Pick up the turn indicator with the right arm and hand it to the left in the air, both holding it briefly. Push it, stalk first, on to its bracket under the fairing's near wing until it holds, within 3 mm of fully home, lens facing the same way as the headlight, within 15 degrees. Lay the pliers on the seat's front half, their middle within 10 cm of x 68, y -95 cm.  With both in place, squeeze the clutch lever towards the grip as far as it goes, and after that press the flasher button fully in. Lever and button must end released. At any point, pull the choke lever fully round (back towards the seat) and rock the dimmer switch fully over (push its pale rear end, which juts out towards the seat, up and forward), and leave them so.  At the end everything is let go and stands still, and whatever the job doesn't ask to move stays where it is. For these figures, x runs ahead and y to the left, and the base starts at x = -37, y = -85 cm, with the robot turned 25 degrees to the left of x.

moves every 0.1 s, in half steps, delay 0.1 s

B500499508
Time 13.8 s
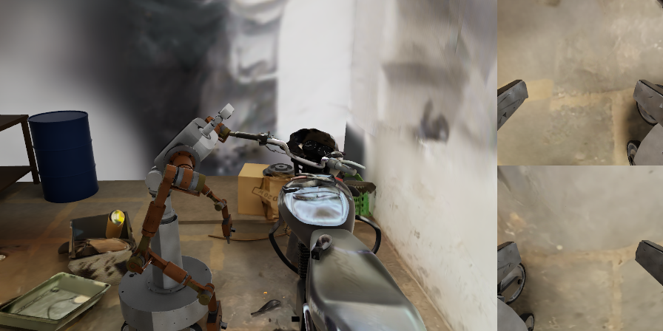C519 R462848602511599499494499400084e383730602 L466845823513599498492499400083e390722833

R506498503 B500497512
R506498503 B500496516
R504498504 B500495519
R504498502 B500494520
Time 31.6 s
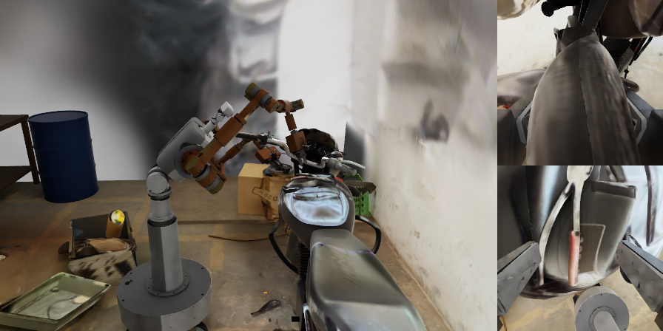C519 R570659701531591473455489411054e520570645 L550707821559550437426503433043e446728875

L526474517498490496490
L515484510498494498490
L507494505
hold
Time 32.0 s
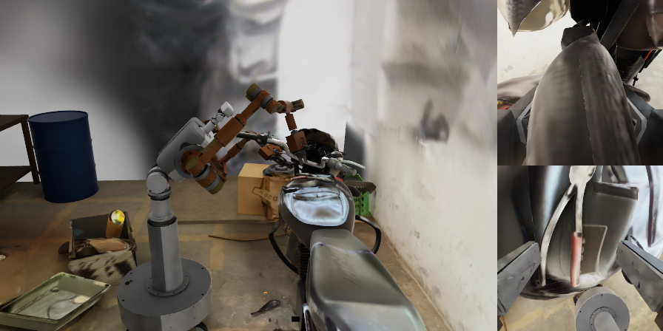C519 R570659702531591473455489411054e521571645 L555702824565548441431503427043e449727875

hold
hold
L504498496502502500490
L509498493
L515500492504500498490
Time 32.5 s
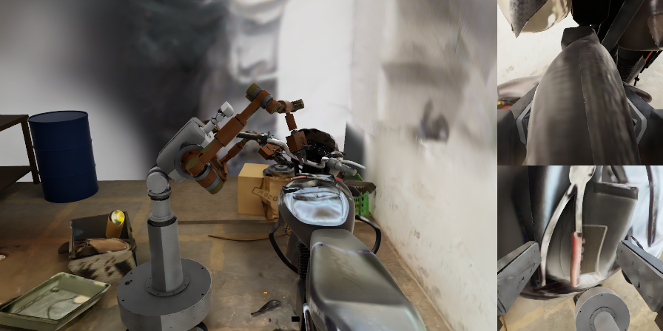C519 R570659702531591473455489411054e521571645 L556701824565548441431504427043e450726875

L519500488
L517500488
L513500489
L509502491
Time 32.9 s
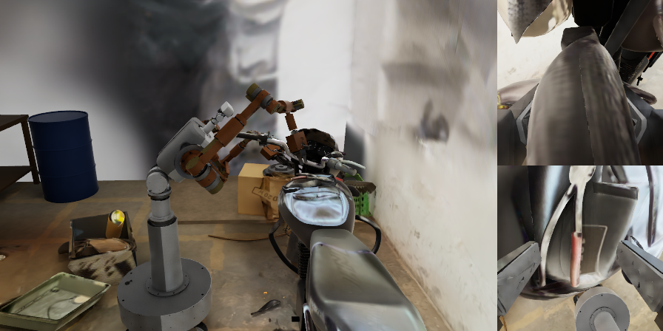C519 R570659701531591473455489411054e521571645 L560701822565549442431506428043e454726874

L509502493
L509500493
L507500493
L504500496
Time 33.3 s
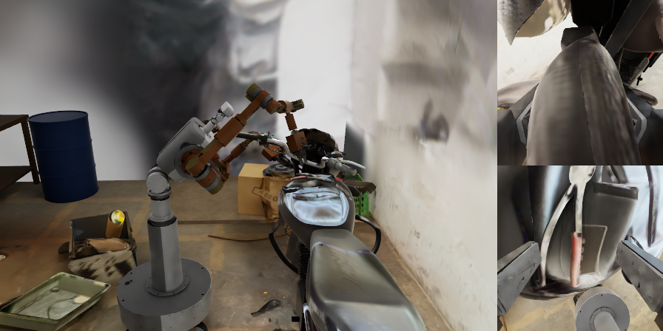C519 R570659701531591473455489411054e521571645 L561702820565549442431506428043e456726873

Le503494508
Le501494508
hold
hold
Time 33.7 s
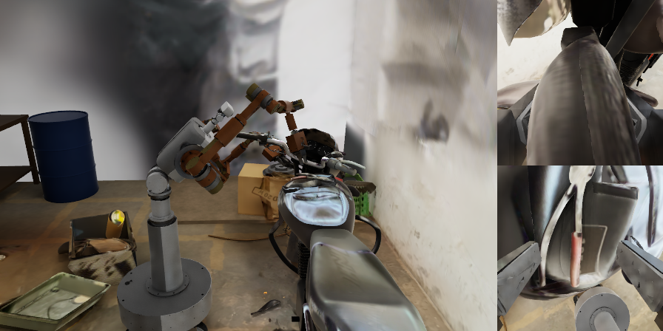C519 R570659701531591473455489411054e521571645 L562702819565549442431506428043e456726874

hold
L502500496
L505500493502500500490
L507500491
L509498489
L510498487
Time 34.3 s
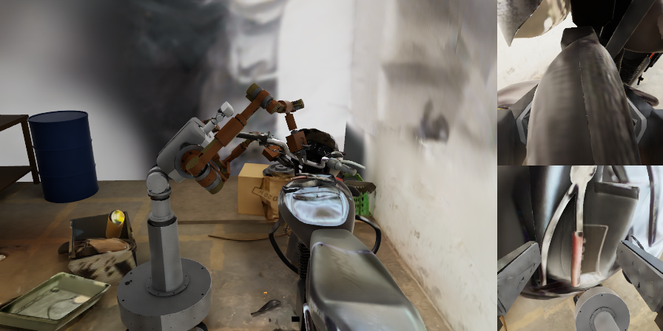C519 R570659702531591473456489411054e521571646 L562702819565550443431507428043e457726873

L510498487
L510496487
L510496487
L507498491
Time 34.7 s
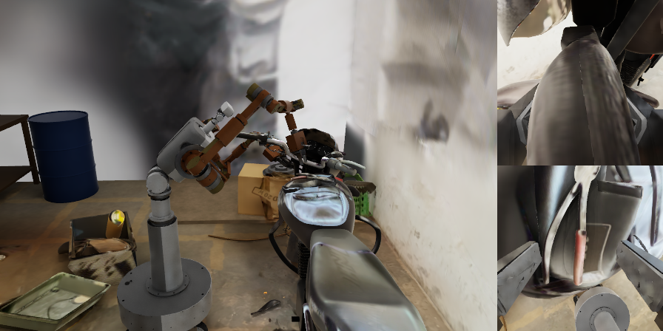C519 R570659703531591473456489411054e521571646 L563702818565550443432506427043e458726873

L505498495
L499498506
L494498515
R500500496 L490500517
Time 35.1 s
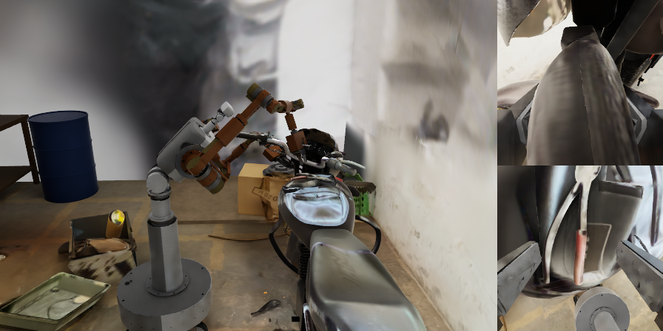C519 R570659703531591473456489411054e521571646 L563702818565550443432506427043e457726873

L490502517
L495500511
hold
hold
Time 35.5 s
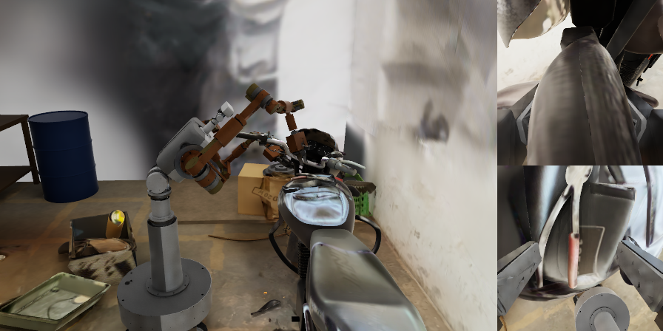C519 R570659700531591473455489412054e520571644 L563702818565549442431506428043e457726873

hold
R500506500502500500500 L500500502500500502519
R502512500504502502500 L500500502500500502519
R504528498503504506488 L498500502502500500512
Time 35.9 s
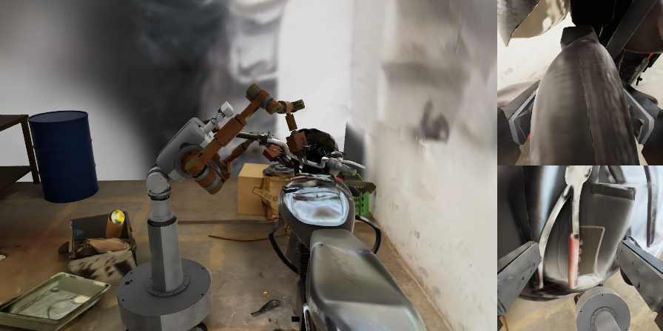C519 R571660700530591473454489412054e521572644 L563702819564550442431506428055e457725874

R504542498505504509488
R506548499507504511487 L493494507
R506550497509504511489 L486490515
R506546497507504509491 L469478527
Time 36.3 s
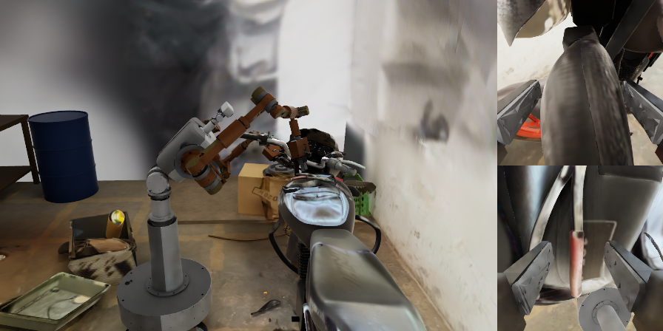C519 R572669700524594476452490413035e526576642 L562701820565550442431506428062e456725875

R506540497505504507493 L455468539
R504532496 L450458535500504500500
R505524494 L449450527500508502500
R504520496 L449436506502516502492
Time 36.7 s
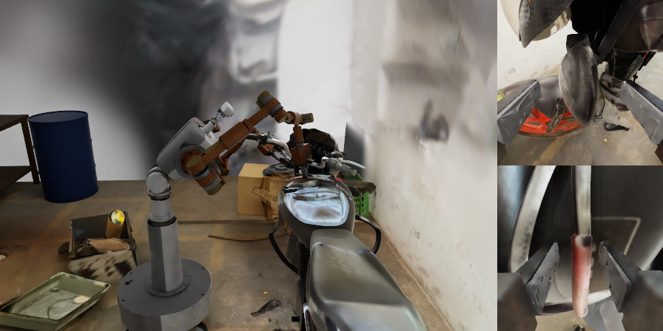C519 R573677699519596479451491413027e530580640 L552694827563550440429506430062e454720882

R502518498 L449424488502524502492
R502512498 L451410466502534504488e560420557
R502506498 L451400450503542506490e583406552
R500502500500500500473 L452394446504544504487
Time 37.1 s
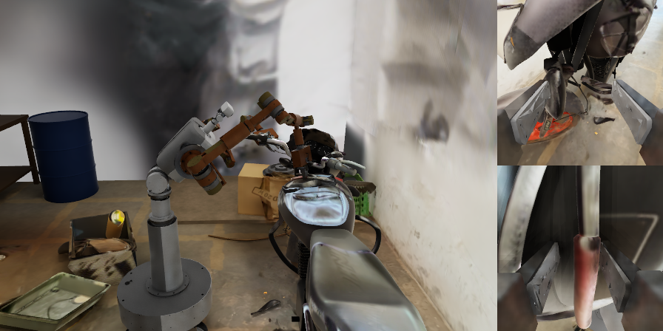C519 R573679700519596480451491413027e532582641 L541676822547552428415504447046e462707892

R500502500500500500473 L452392442502544504489
R500502500500500500485e507506495 L455396438502544504488
R500500500500500500485 L459402437502544504490
R498496500500500500485 L467412432504544504488
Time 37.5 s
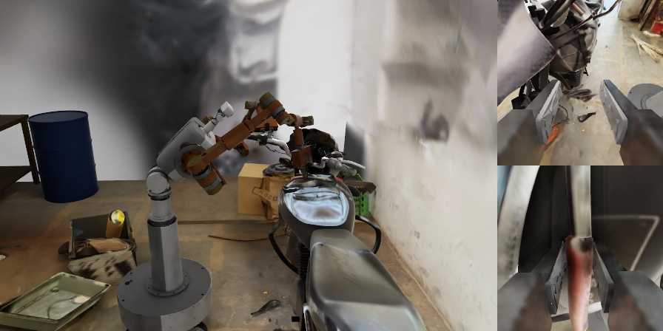C519 R573680699519596479451491413016e532582640 L530655810518554418402500478028e485689893

R494494499 L474420427502544502491
R486486500 L483434420502542504490
R480478502 L487446416502542504492
R477470493 L493454417502540504494
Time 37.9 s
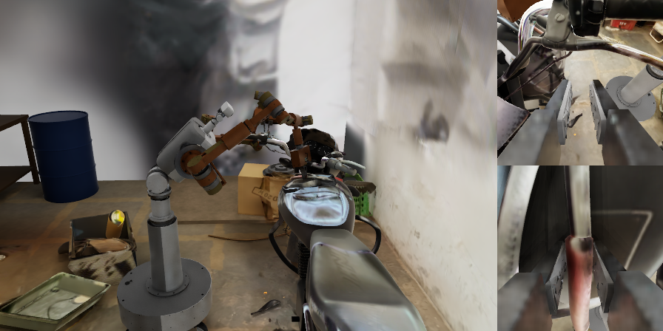C519 R572678699519596480451491413016e531581639 L525640793489555417401496510012e508675878

R474466485 L498460415502538504500
R469462474 L500470430502532504500
R468458462 L500476444502526504500e543470418
R474462463 L500484462502518502495e529480441
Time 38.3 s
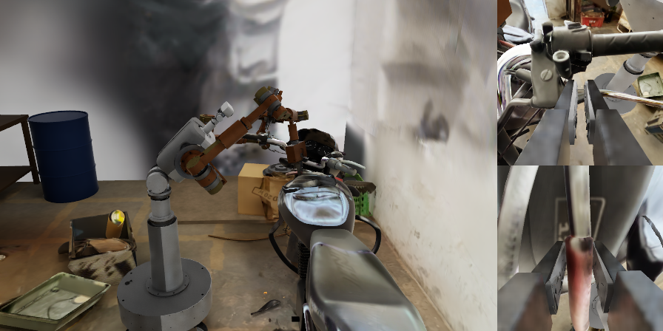C519 R565671695519596479451491413016e527575635 L525632777466555424407492536004e522667859

R477468469 L499492478502510500495
R484478480 L499498492
R491486489
R496494496
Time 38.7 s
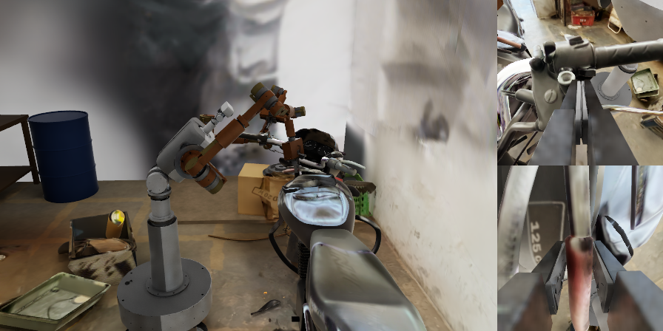C519 R560666689519596479451491413016e524570628 L525631772460556427410491542000e526664851

hold
hold
hold
hold
hold
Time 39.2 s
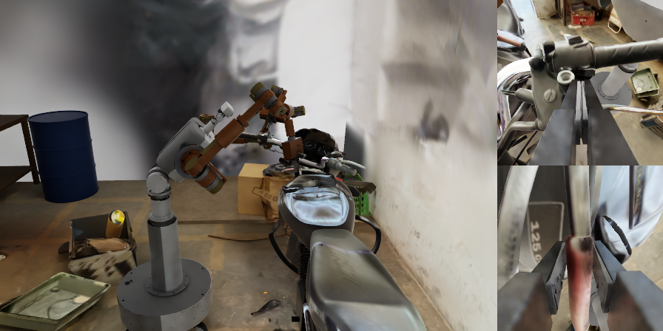C519 R560665689519596480451491413016e524569627 L525631772460556427410491542000e526664852

hold
R502498486500496500490
R503496472500490502490
R508492443498482502490
R513490417496474502490
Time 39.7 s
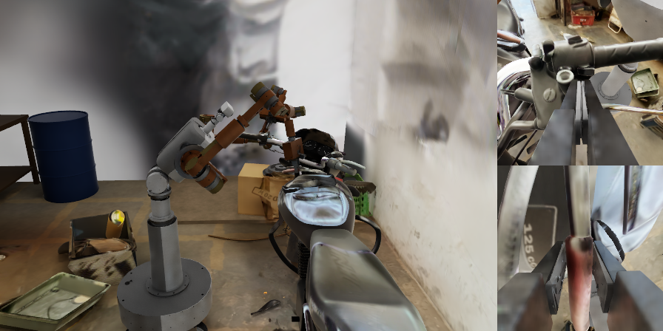C519 R560665684519596480457490410015e524569621 L525631772460556427410491542000e525664852

R516486393494466501490
R518484375494462501490
R519484371494462501490
R516484373494462501490
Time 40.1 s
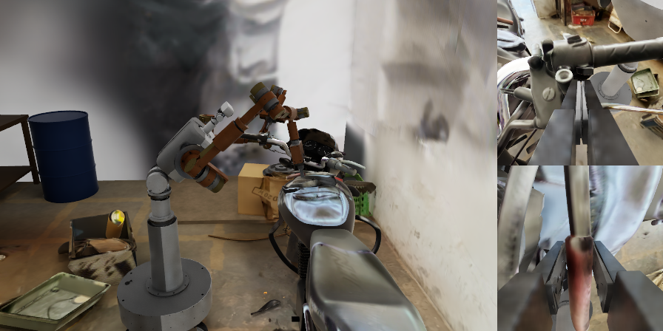C519 R564662661524595481483485403015e522568599 L525631773461556427410491542000e525664852

R518490373496460502490e478534359
R522496376494458501490e476548360
R524506374494456503490
R524512376494454503490
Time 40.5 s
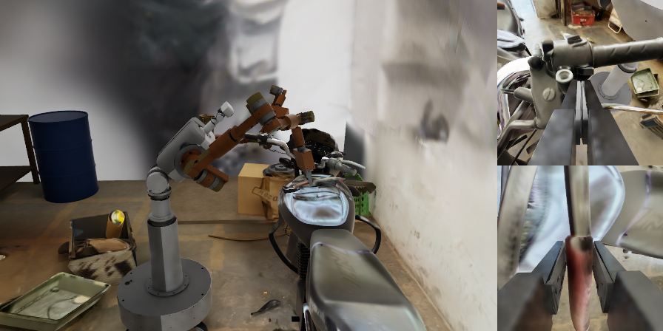C519 R569660633528595485516479403015e516575569 L525631773461556427410491542000e525664852

R528518378494454501490
R530524379494452503490
R528526378494450503490
R528528378494450503490
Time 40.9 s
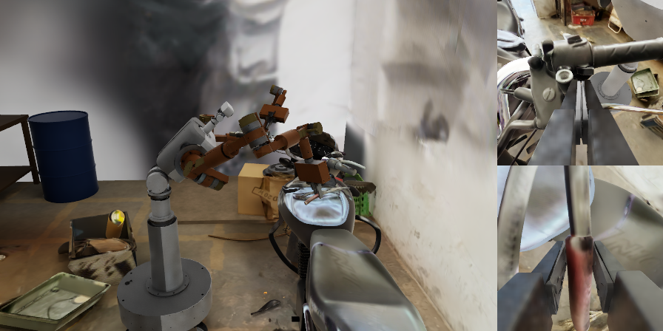C519 R574665606530595489553474419015e507590544 L525631773461556427410491542000e525664852

R530526379494452501490
R528528378494452501490
R528528380494450503490
R530528381494452503490
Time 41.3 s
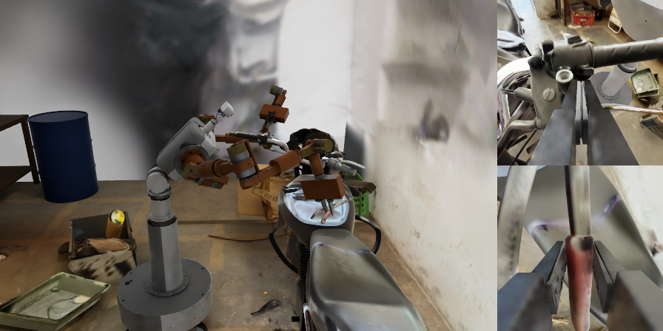C519 R581671579531595496581472449015e496609527 L525631773460556427410491542000e525664852

R528540398494456501490
R524550414494458501490
R519566440496464504490
R516580462496470504490
